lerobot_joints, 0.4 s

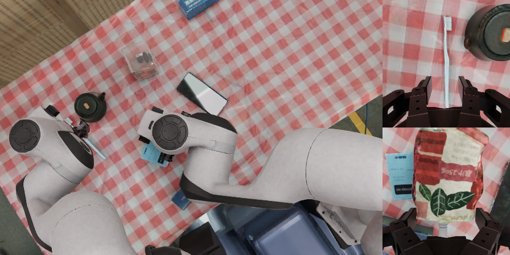R joints 19 16 21 -127 -9 141 -34, 419 104 129, 0 -1 -100, 59 -81 0, 79. L joints 0 24 11 -121 -7 144 -43, 566 367 86, 0 0 -100, 26 -97 0, 37. Camera 372 87 1096, 6 -3 -100, -51 -86 0
{"right_j1.pos": 18.8, "right_j2.pos": 15.8, "right_j3.pos": 21.4, "right_j4.pos": -126.9, "right_j5.pos": -9.4, "right_j6.pos": 140.8, "right_j7.pos": -34.3, "right_grip.pos": 92, "left_j1.pos": 0.4, "left_j2.pos": 23.8, "left_j3.pos": 11.3, "left_j4.pos": -121.3, "left_j5.pos": -7.3, "left_j6.pos": 144.3, "left_j7.pos": -43.4, "left_grip.pos": 43}

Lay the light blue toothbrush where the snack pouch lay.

{"right_j1.pos": 24.6, "right_j2.pos": 19.9, "right_j3.pos": 21.8, "right_j4.pos": -126.1, "right_j5.pos": -12.6, "right_j6.pos": 143.6, "right_j7.pos": -25.7, "right_grip.pos": 71, "left_j1.pos": 0.7, "left_j2.pos": 29.2, "left_j3.pos": 10.2, "left_j4.pos": -121.8, "left_j5.pos": -9.5, "left_j6.pos": 150.1, "left_j7.pos": -42.7, "left_grip.pos": 35}
